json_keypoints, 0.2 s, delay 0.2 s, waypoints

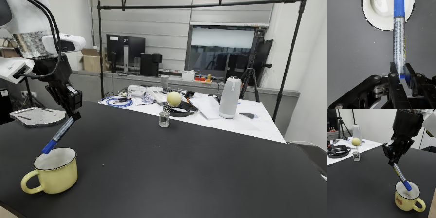R 390 87 183, 24 -4 -97, 17 99 0, 17. Camera 98 -301 370, 87 35 -34, 39 -92 6
{"arm": {"points": [361.8, 92.5, 299.4, 387.3, 69.1, 183.0, 393.4, 105.5, 182.9]}}

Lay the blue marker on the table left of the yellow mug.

{"arm": {"points": [361.9, 91.4, 300.4, 388.5, 77.3, 183.9, 391.8, 97.3, 183.9]}}
